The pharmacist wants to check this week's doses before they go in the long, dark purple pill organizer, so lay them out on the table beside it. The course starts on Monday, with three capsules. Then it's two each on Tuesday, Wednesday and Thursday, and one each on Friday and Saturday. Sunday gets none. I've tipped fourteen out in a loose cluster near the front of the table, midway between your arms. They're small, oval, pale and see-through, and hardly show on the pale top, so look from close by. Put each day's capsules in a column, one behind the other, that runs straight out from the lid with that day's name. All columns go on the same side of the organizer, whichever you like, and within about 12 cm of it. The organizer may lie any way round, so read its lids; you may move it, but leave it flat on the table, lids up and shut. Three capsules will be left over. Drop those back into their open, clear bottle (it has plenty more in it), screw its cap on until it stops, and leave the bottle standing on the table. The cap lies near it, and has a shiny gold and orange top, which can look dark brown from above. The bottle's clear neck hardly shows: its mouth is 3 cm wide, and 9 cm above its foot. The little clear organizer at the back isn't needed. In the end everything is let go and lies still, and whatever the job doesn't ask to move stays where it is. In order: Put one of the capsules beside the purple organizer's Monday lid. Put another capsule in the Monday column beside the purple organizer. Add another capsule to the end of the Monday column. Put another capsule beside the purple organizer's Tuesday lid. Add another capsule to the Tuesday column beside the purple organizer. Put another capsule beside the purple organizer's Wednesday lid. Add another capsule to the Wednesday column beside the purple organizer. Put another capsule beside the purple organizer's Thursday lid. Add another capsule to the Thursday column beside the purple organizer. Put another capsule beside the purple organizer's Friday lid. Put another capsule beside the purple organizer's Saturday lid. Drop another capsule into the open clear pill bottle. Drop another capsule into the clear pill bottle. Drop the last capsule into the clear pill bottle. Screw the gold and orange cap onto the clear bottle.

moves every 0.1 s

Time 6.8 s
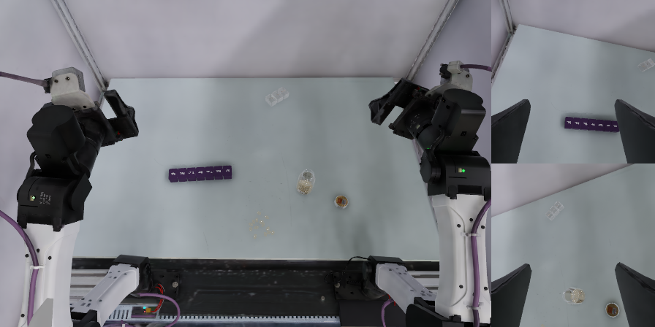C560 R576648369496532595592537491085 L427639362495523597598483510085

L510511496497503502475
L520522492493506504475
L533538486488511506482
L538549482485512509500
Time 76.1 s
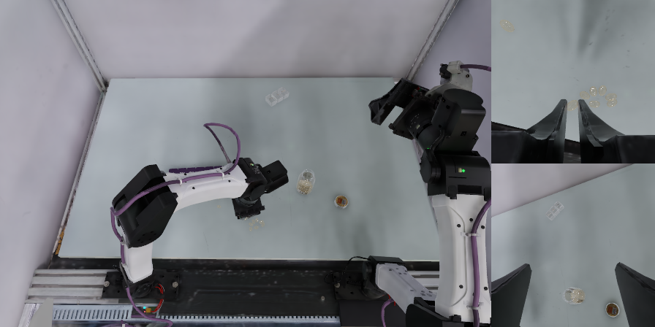C560 R576648369496532595592537491085 L493732342488596526597506522011

L462492528502543496490
L462492529503544495490
L463490530503544494490
L464490531504544494490
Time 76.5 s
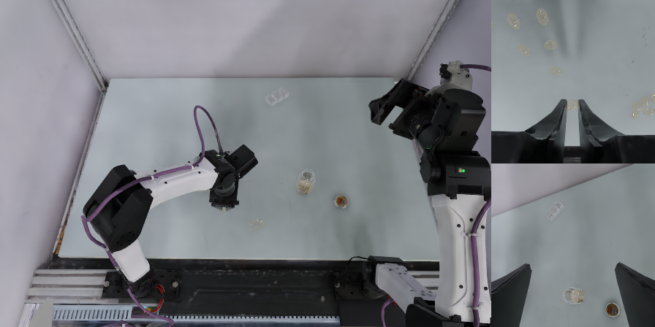C560 R576648369496532595592537491085 L478732349499597525599505487011

L464491530504545494490
L464493529504545495490
L464495528504545495490
L475505522505536495490
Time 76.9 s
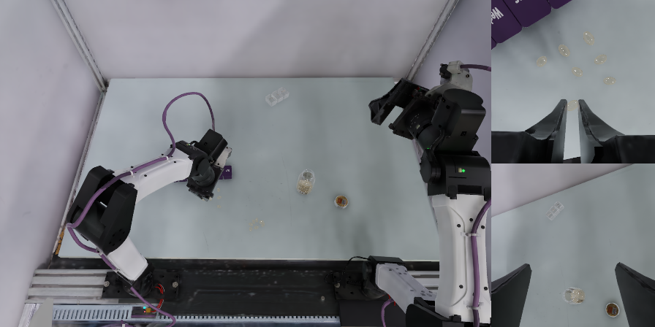C560 R576648369496532595592537491085 L465733357508597521589502454011

L487514515505528495490
L499516508505519495490
L506514508505513495490
L506510510505507495490
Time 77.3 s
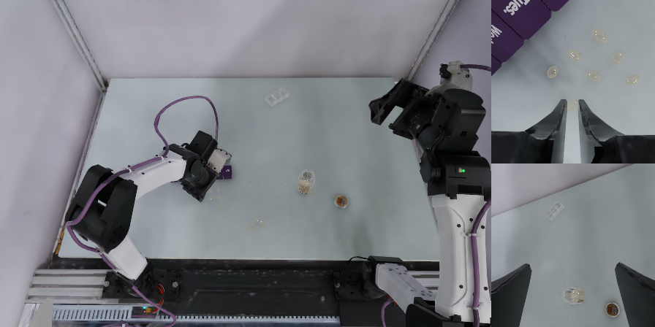C560 R576648369496532595592537491085 L462737358513597520579502439011

L505509509504504495490
L504505507504502496490
L503503506503501496490
L503501505503501496490
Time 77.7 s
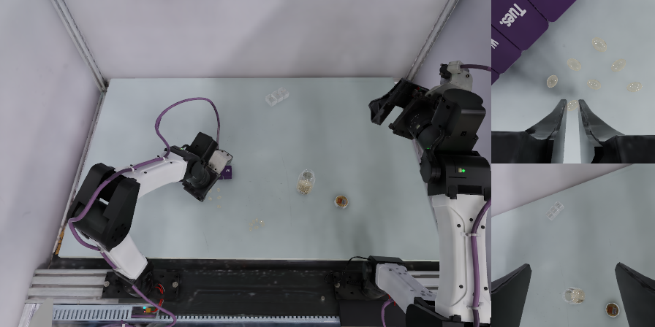C560 R576648369496532595592537491085 L463739359515597521578502438011

L503501505503501496490
L502501504502501497490
L502500504502501497490
L502500503502501497490
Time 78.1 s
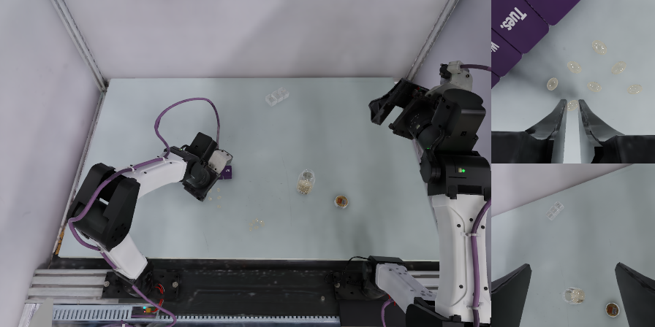C560 R576648369496532595592537491085 L463739359516596521578501437011

L502500503502501498490
L501499501
L501497502
L501497501
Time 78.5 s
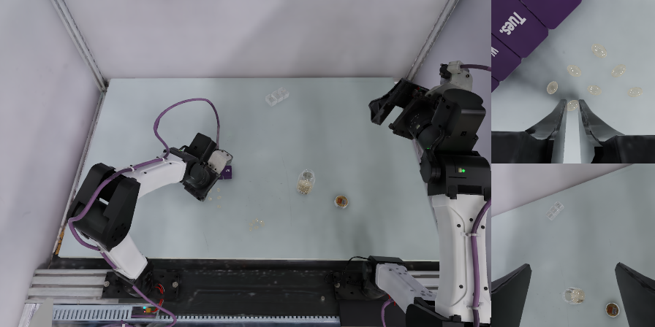C560 R576648369496532595592537491085 L463740360517596522577501437011

L500497501
L500497500
L500497500
L500497500
L500498500
L500498500
hold
